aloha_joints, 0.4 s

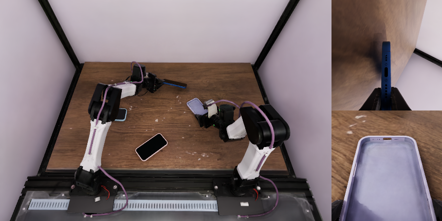R joints 8 105 25 48 -20 -12, 377 -195 18, 74 44 -50, 52 -86 2, 75. L joints -17 145 102 11 38 -90, 571 20 41, 45 -78 -43, 51 -17 85, 8. Camera -148 4 845, 54 0 -84, 1 -100 1
[-0.303, 2.529, 1.779, 0.185, 0.671, -1.576, 0.09, 0.142, 1.836, 0.436, 0.842, -0.345, -0.215, 0.86]

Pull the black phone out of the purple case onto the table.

[-0.290, 2.536, 1.787, 0.172, 0.643, -1.586, 0.00, 0.141, 1.837, 0.436, 0.839, -0.345, -0.215, 0.81]
